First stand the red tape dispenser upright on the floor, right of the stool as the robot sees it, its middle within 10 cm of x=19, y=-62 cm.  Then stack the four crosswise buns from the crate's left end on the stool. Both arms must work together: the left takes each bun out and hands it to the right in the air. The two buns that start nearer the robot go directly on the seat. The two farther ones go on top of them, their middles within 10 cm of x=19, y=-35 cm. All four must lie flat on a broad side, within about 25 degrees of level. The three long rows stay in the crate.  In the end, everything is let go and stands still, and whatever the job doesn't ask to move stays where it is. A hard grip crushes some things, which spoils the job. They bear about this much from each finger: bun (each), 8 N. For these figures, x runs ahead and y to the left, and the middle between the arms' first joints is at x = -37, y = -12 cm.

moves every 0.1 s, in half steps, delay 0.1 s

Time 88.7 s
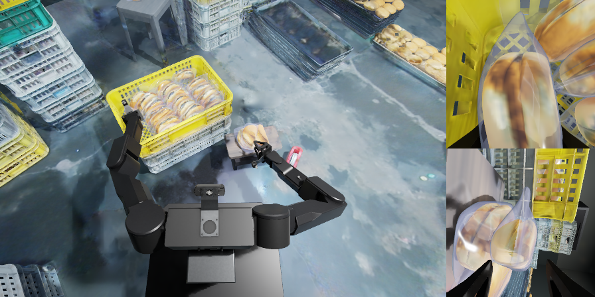C563 R542786403439523576486403518053e613738314 L366786446465577554585502553046e388725348

R506504471 L505494504
R504504472 L504496505
R504502472 L504496505
R506502471 L502496503
R505502474 L498496501
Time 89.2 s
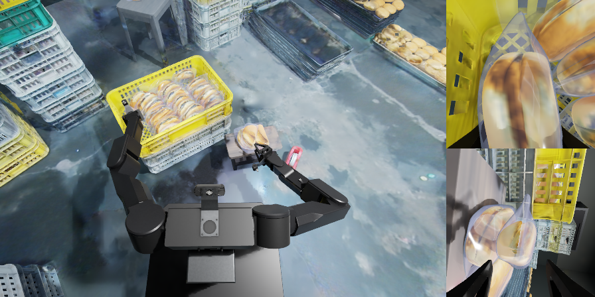C563 R543786398439522576486403517053e615737311 L366786446466577554585501552045e388725348

R503504480 L498496501
R502504486 L498496501
R502502489 L498496501
R502502489
R502502489
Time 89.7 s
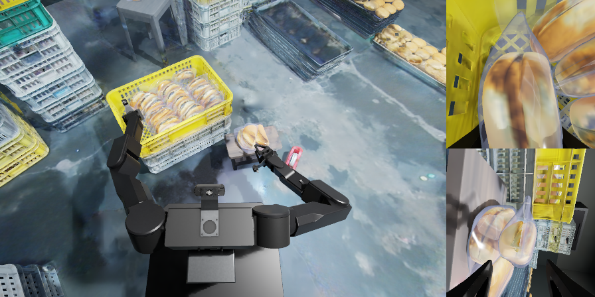C563 R543786397439523576486403518053e616736310 L366785447466577554585501552045e388724348

R503502490
R502502493
hold
hold
hold
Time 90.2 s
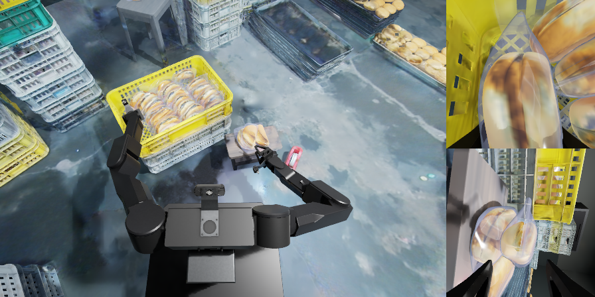C563 R543786396439523575486403518053e617735309 L366785447466577554585501552045e388724348

hold
R507478482501506502513 L498486497
R512454466503512508513 L497474492
R511440454504512509507 L502462496
R482424461506514511511 L498450494
R449408465508514514511 L501442494
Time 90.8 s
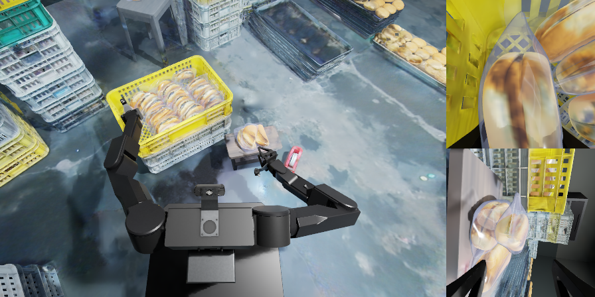C563 R547778389448521583490402518069e620732305 L366780444466578553584500554045e384722346

R416404470509510516507 L507418500504506502500
R405414476508508514500 L511400502504506502500
R395414483509508516500 L530390503508512491500
R392408485510508517500 L547392503513518481500
R394400488512506516500 L559404496515520474500
